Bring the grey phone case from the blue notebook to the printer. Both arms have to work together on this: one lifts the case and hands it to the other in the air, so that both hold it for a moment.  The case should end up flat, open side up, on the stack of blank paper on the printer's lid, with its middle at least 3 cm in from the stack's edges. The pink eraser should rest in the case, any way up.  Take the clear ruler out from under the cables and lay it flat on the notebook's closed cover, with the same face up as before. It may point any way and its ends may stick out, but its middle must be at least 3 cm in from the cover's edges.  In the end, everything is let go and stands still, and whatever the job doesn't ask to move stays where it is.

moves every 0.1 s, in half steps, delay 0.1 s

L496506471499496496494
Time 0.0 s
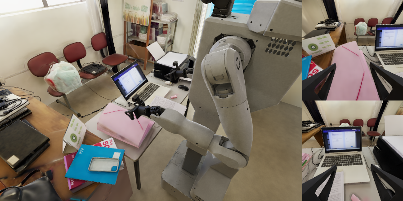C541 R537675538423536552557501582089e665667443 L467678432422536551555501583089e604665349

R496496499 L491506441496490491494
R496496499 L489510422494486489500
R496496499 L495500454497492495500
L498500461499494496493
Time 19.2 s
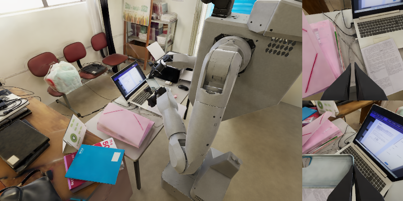C541 R500682536429566475467501595003e644654530 L499700463457583537565500576009e552668341

R536494544502506498498 L537588477489470484491e673530571
R542490547502508498498 L536594481489468482491e662522579
R549488551500510498498 L537594487489468482500e648514587
R538494544502508498498 L530572494493476486500e616508574
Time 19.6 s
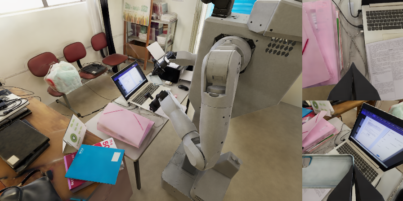C541 R507680546429567479473501596003e651650532 L502711460458587526553501585000e573672350

R537494542502506498498 L525548499496484489500e581502553
R542492545500506500498 L520524502499494494500e551500533
R547490552500508500498 L510508502
R538496544502508498498e535470517 L497502495
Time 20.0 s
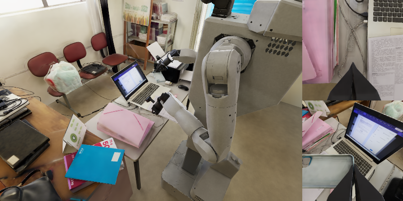C541 R515678555427566483478501598003e658647533 L507718460461589522548499588000e586673358

R535498540502506498498e531470518 L496500497
R539492549502506498498 Le523498517
R547492558500510498498 Le529498520
R534496544502506498498 L504502501
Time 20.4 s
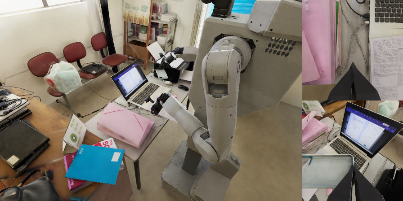C541 R522675564426566487484501599003e664642535 L503717458459589520546502589000e587672358

R533500541502506498498 L511502504
R537500550500508498498
R543498562500510498498 L496502497e523498517
R533500549502506498498 L496500497e523498519
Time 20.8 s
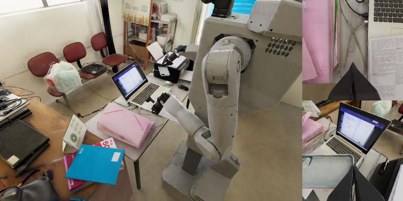C541 R528674574426567492489500599003e668639536 L505718460460589521548501588000e589672360

R530500545500506498498
R534500554500508498498 L505500505
R540502563500508498498e520472512
R529500551502506498498e514476513
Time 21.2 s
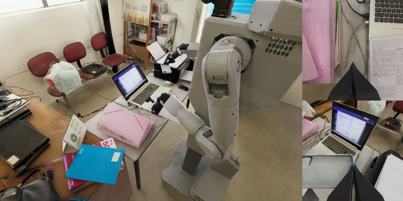C541 R534674584426567495494501600003e671636537 L506717460460589521547500588000e591672361

R526500552502508498498
R529500559500508500498
R535500568500510500498
R527504550500508498498
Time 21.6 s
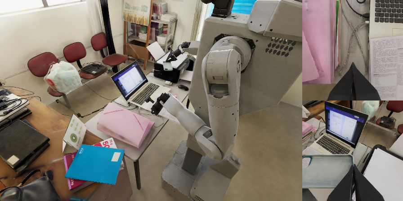C541 R540674595425567499500501600003e673633539 L505718460460589521547500588000e591672361

R523502547502506498498
R527500556502506500498
R533500570500508498498
R526498556502508498498
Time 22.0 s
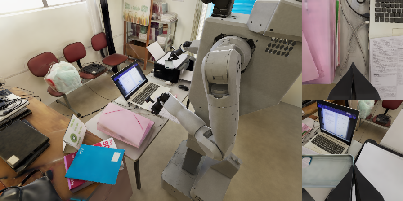C541 R546675605426567502504501600003e674632540 L505718460460589521547500588000e591672361

R522494553502506500498
R525496558502506500498
R532500574500510498498
R524496554502508498498
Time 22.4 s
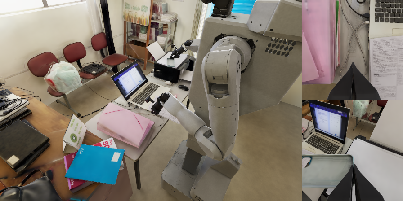C541 R551676616427568506510501600003e673630542 L505718460460589521547500588000e591672361

R520492551502506500498
R525496558502508500498
R534498576502510498498
R522498553502506498498
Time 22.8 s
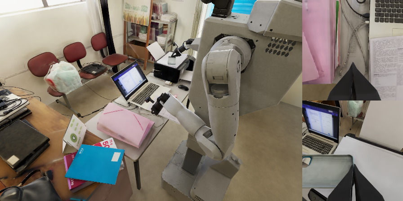C541 R556675627427567510515501599003e671629544 L505718460460589521547500588000e591672361

R520492553502506500498
R525496560502508500498
R535500572502510498498
R524496554502508498498
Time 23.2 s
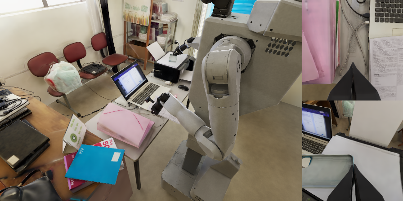C541 R561676638427567514520501598003e669628546 L505718460460589521547500588000e591672361

R519500547502506500498
R518508544
R521512547502506498498
R515506536500506498498
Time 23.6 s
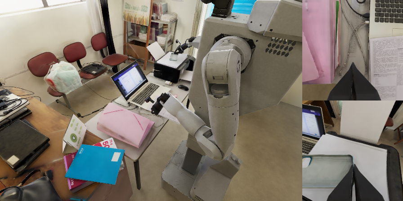C541 R565677647428567517524501597003e665627548 L505718460460589521547500588000e591672361

R505512517
R499520506
R498524500
R500524500
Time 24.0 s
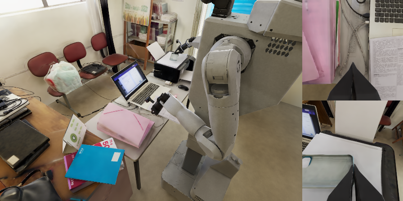C541 R566679649428567518525501597003e663628549 L505718460460589521547500588000e591672361

R500516502
R500510502
R500512502
R500516502
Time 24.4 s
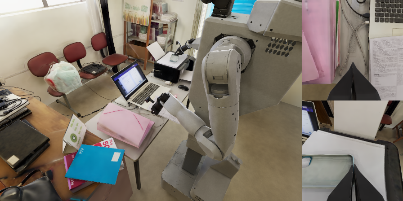C541 R566682649428567518525501597003e662629548 L505718460460589521547500588000e591672361

R500514500
R498506500502500500522
R500502502502500500522
R502502500500500498517
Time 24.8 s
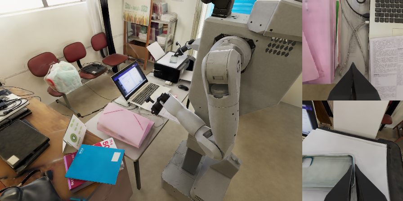C541 R566684649428567518525501597021e662630548 L505718460460589521547500588000e591672361

hold
hold
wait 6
R512466492
R512460490
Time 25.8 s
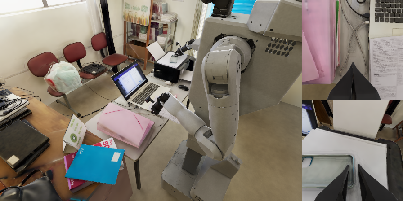C541 R566683648429568518525501597024e663629548 L505718460460589521547500588000e591672361

R523438488
R518450493
R508470471502502500506
R500492467500502500506
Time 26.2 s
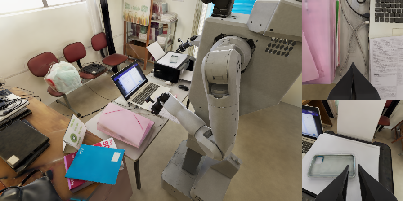C541 R569671648429567521527498596026e670625547 L505718460460589521547500588000e591672361

R494510438496500499500
R497512455
R496506446498502502500
R490496437500506502507
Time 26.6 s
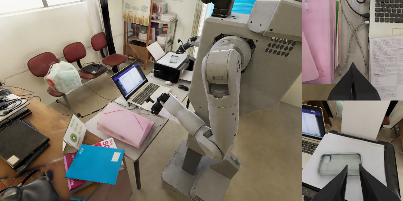C541 R569672639429567522529499596029e676627542 L505718460460589521547500588000e591672361

R486500418498504502507
R485514411496502501500
R494520440
R493514444498504502506
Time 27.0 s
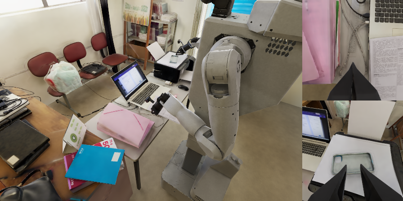C541 R566672624429567522530500595035e681631535 L505718460460589521547500588000e591672361

R491502441500506500506
R483494423500504502500
R489504443
R493512444496504501506
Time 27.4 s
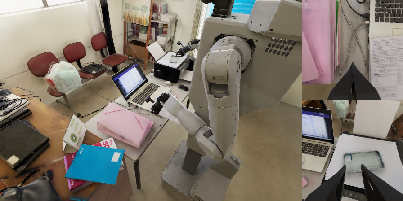C541 R564671614430566527534499594040e684635528 L505718460460589521547500588000e591672361

R492506437498506502506
R483500419499504504500e520518459
R489504443e518502479
R494506448498502500506
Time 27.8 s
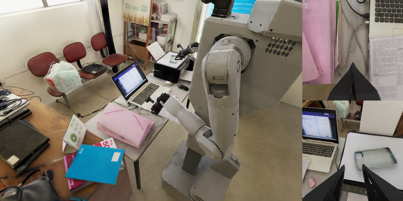C541 R562672602431566528538500593046e686640521 L505718460460589521547500588000e591672361

R491502441500506500506
R482498419
R489502445497502504500e516500481
R494506448496504501507e519494487
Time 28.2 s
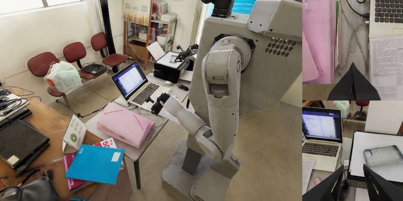C541 R560672591431566531541500591051e688642516 L505718460460589521547500588000e591672361

R493502442500504498507
R485494424502504502500
R488498447
R491506445496504501506e515496489
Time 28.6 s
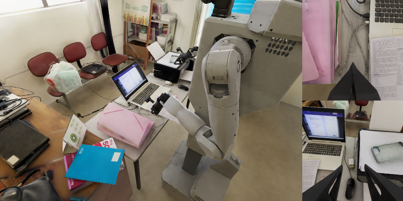C541 R558671580432565534544500590057e690643511 L505718460460589521547500588000e591672361

R492504439498506500506e516490493
R486494426500502500500
R488498447
R492506449498504502506
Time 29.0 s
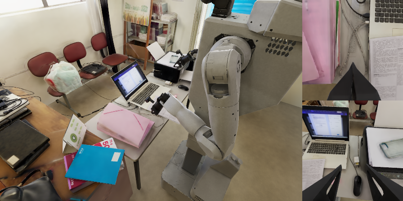C541 R556672569434566535547499588062e692644507 L505718460460589521547500588000e591672361

R492508439500508502506e511498488
R489508422498508502500e513496486
R491508441
R496510458500504500505
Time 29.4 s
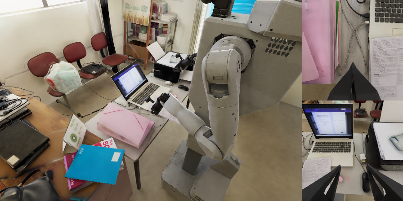C541 R555675556436567537550500587067e693645503 L505718460460589521547500588000e591672361

R497518453502510502505e502508480
R494530427498510502500e504510472
R494520446494504501500
R500524467498508502500
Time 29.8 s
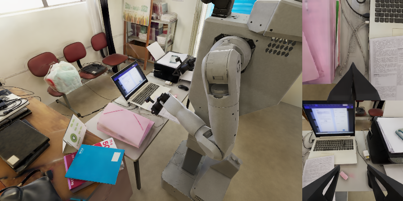C541 R555680546439568541555500583072e693647499 L505718460460589521547500588000e591672361

R503536464500512500500e499512473
R503552444496512499500e499516463
R500536457494506501500
R507536477498510500506
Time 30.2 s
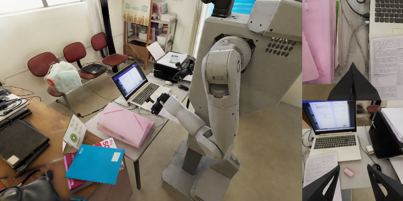C541 R555687537441568544560501580072e693649493 L505718460460589521547500588000e591672361

R510550480500514498506
R511566465496514499500
R504546470494508501500
R510544482498508500500
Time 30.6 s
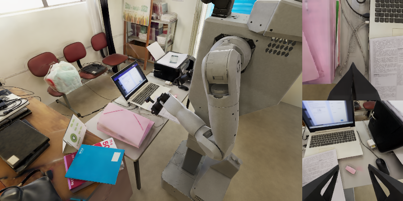C541 R557697532446569547567501575077e692652485 L505718460460589521547500588000e591672361

R512554482500512498500
R515564476498514498500e486524428
R505548473494508499500e485522430
R507540477494508499500
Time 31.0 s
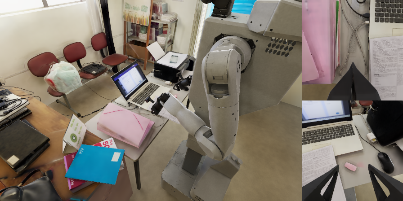C541 R559706529450569552572500569077e691654478 L505718460460589521547500588000e591672361

R507536483498508500500
R506534489500508500500
R504528491498506500500e488510459
R503524486e488510459
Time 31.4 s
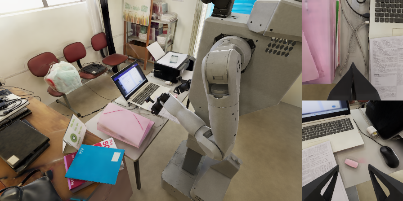C541 R560712528453570554575499566077e689656470 L505718460460589521547500588000e591672361

R503518486496504501500
R505518493
R505514497500504500500
R503514496
